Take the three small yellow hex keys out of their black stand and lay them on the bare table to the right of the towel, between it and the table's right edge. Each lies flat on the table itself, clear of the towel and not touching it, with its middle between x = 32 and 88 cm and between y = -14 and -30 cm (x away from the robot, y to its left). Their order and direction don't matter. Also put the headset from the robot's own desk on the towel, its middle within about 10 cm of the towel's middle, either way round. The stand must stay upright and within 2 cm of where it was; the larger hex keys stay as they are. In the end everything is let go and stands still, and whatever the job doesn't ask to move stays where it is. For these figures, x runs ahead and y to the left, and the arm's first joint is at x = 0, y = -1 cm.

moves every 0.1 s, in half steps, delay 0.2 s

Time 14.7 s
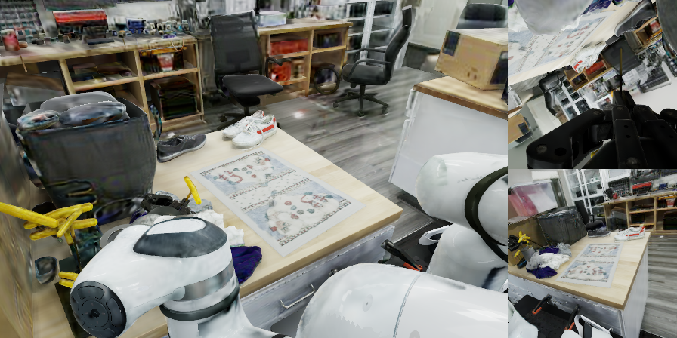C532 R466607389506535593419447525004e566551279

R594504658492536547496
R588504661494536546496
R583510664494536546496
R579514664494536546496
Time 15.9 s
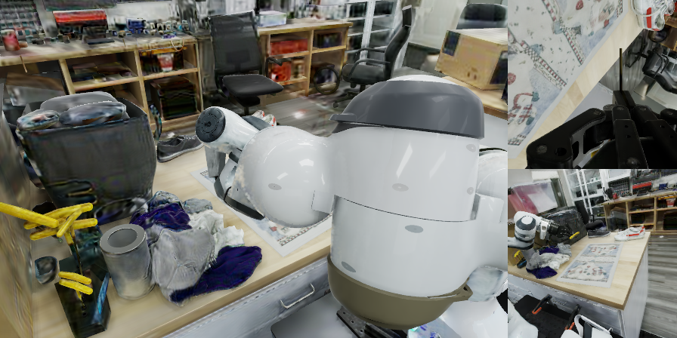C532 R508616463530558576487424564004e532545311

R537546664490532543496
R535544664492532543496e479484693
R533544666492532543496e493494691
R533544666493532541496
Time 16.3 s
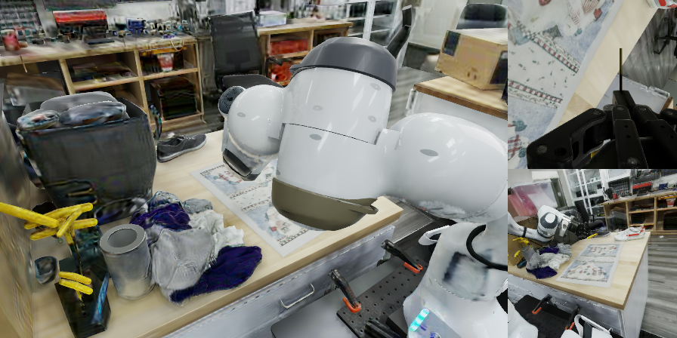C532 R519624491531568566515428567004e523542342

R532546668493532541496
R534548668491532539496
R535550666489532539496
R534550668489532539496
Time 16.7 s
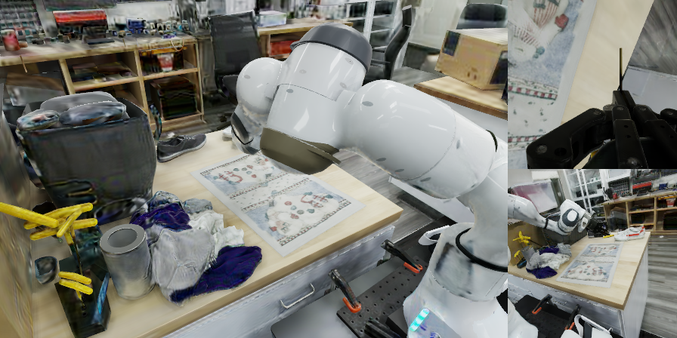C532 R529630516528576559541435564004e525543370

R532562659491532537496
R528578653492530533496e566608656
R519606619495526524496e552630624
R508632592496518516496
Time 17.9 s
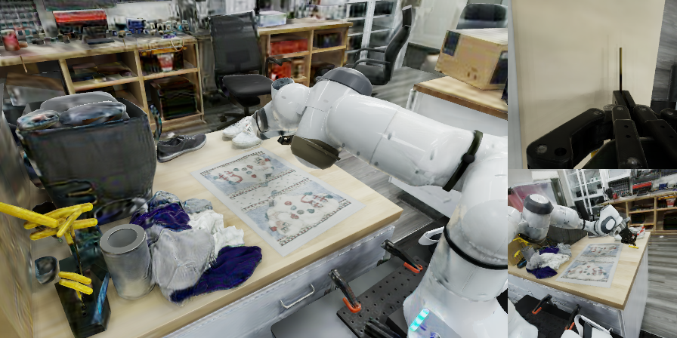C532 R540660551518587546570456555004e541570410

R501510504
R504514503
R504514503
R502512502
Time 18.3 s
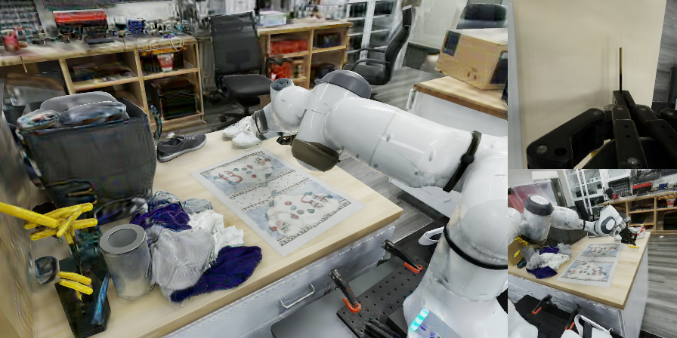C532 R539660552518587547570455556004e541571410

R500506502
hold
hold
R500496500
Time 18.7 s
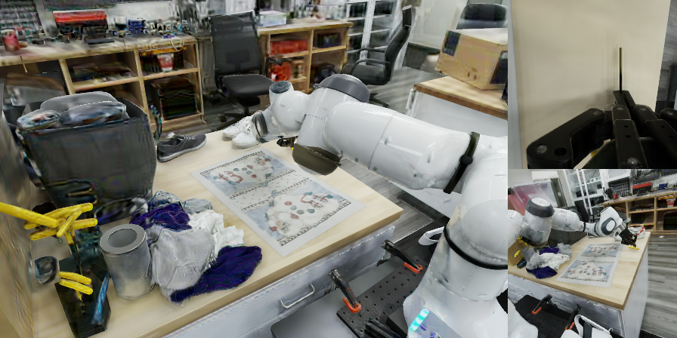C532 R540662552520586547570454555004e541573410

R502496498
hold
hold
hold
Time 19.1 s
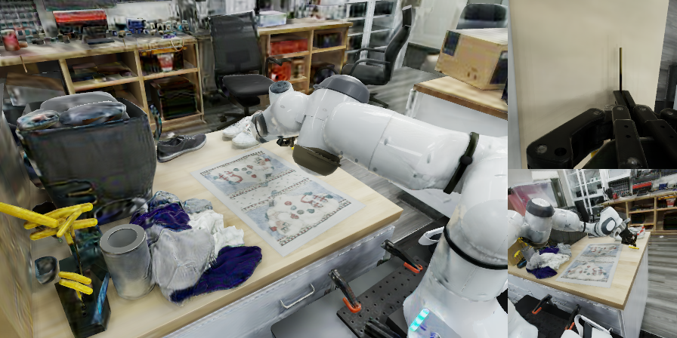C532 R540662552520586547570454555004e541574410

hold
R498498498500498500516
R500498498500498500516
R500498498500498500514
R500498498500498500505
R499500496
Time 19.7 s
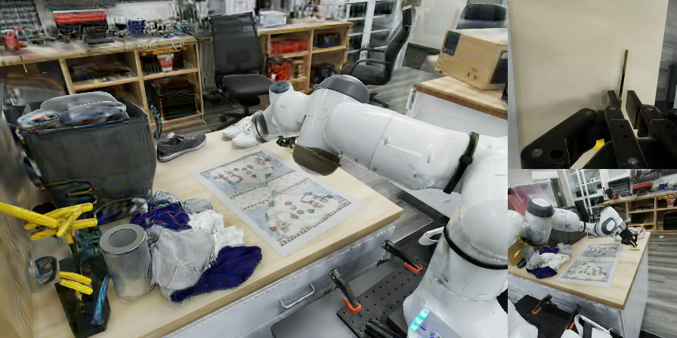C532 R540661552520586547570454554018e541574410

hold
hold
hold
hold
R499500496
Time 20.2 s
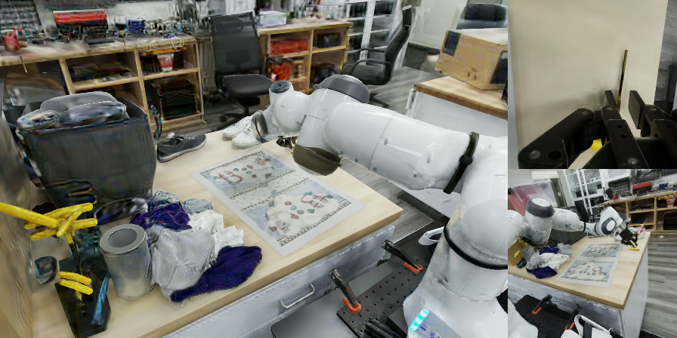C532 R540661552520586547570454555020e541573410

R496500497
R493482489
R490464481
R482430455
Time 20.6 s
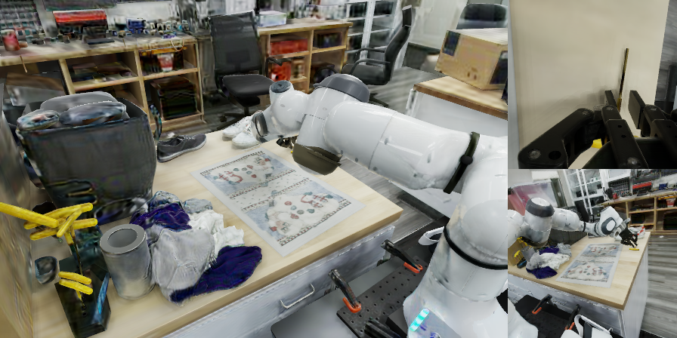C532 R540661552519586547570454555020e540572409

R472400434500498498500
R461388398504490488500e419412382
R454386371505484480500e411414351
R450404346508476471505
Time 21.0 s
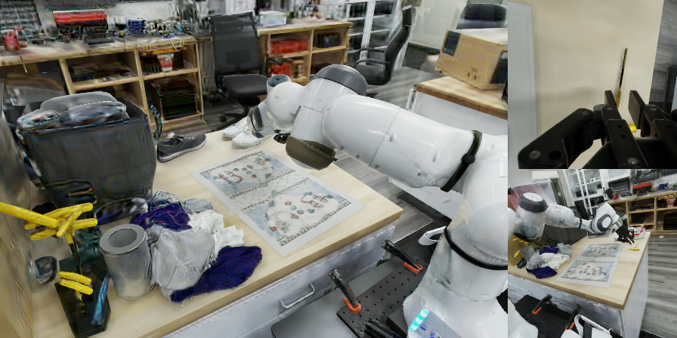C532 R534651545519586548568454557020e534564400

R447422336511472465505
R451432334513468461507
R457432339516466458500
R460428347516464456505
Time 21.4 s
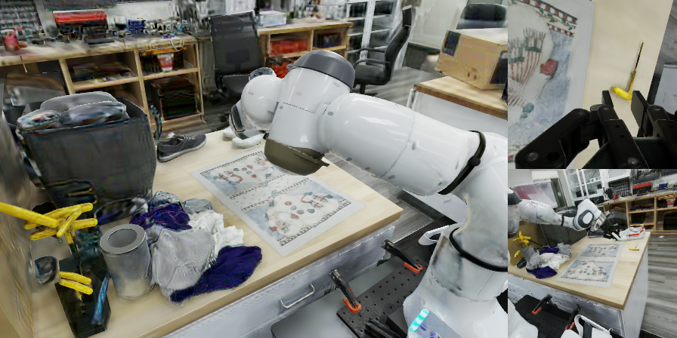C532 R523640525521583552554445564026e523555380

R457422353516464456500e483506304
R452420357518464456500e499518306
R448416362520462456500
R445416368524462457505
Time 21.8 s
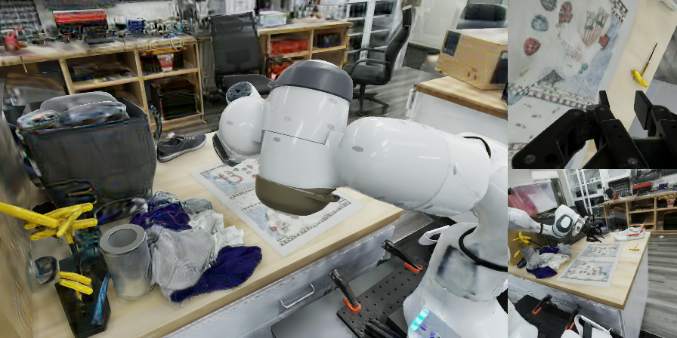C532 R513635498525576560529435570032e518553350

R440416371526462455505
R436416373526462455505
R432416372528462455500
R430420370528462457500e577576347
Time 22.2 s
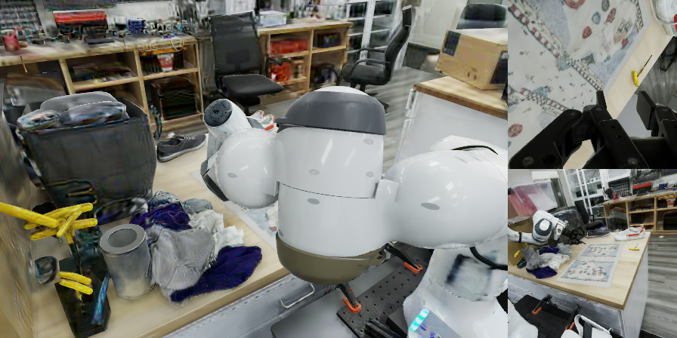C532 R502628470525567570496429570037e525554320

R429420368526462457500
R425422365528464457500
R423422365528464457500
R419424364528464459500
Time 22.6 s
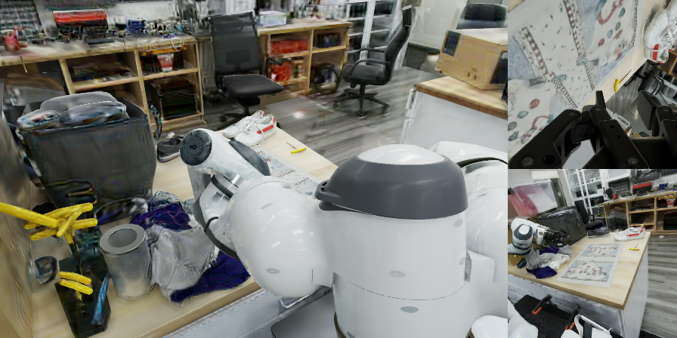C532 R491624445521558579467429561038e537560298

R415426362527462461500
R413430362527462461500
R412432357527462461500e584528442
R408436355527462463500e576520456
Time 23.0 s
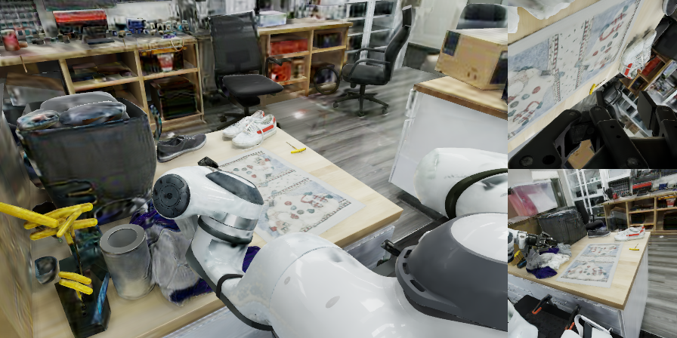C532 R481621424515550585443434549038e550564285

R402440352525464463500
R401446350523464465500
R399448348523464465500
R395454345523462465500
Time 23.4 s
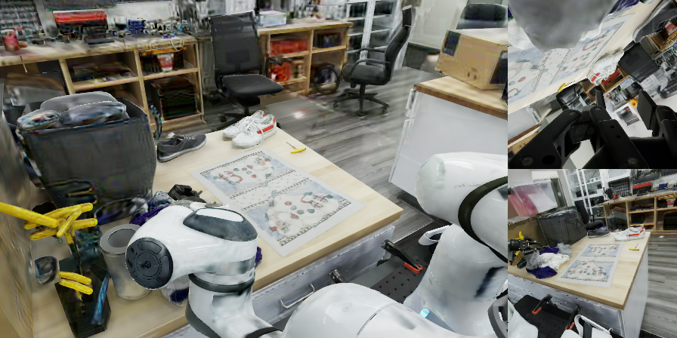C532 R471618400504541591422445529038e564565277

R395458345523462465500e523504491
R389472346523462465500e506504497
R385484348523464467500
R378500355521464466500
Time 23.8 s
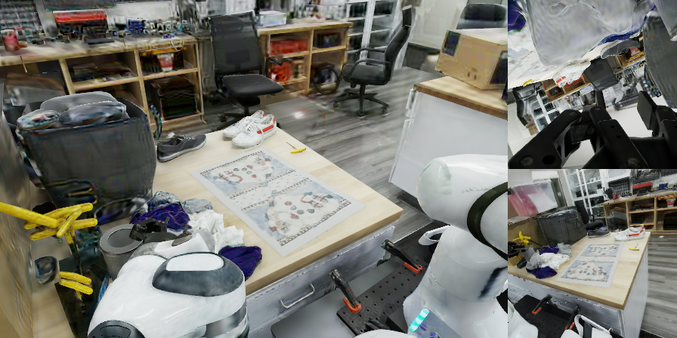C532 R456616373490534593407464503038e571565273

R371510360519466466500
R365522373518466468500
R360532385518468470500
R367532410519474476500
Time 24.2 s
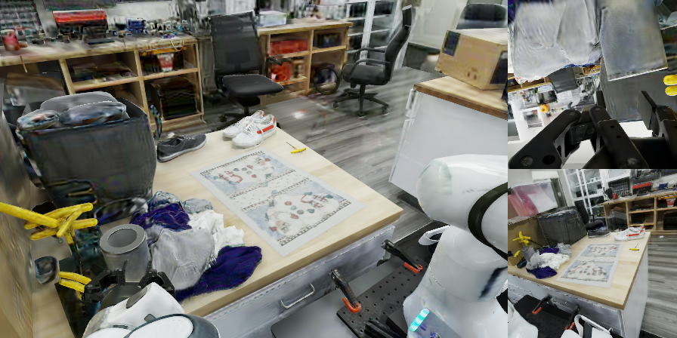C532 R444621353478533592403481484038e571566273

R374532427519478480500
R396520450518484486500e420532538
R414512464517488492500e431526533
R438496480516494498500
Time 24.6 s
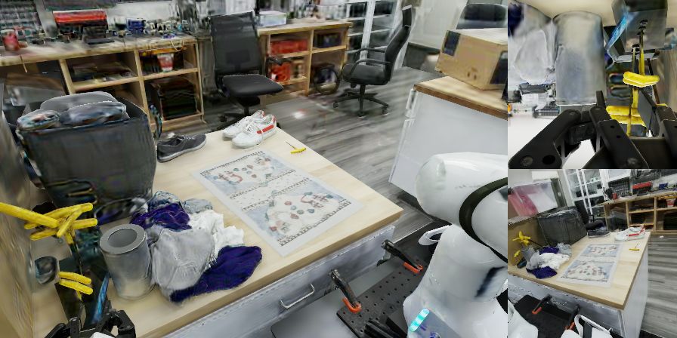C532 R428631337469535588405497468038e563569277

R455484490514498502500
R467476494513500506500
R472474496511500506500
R476474499511500506500
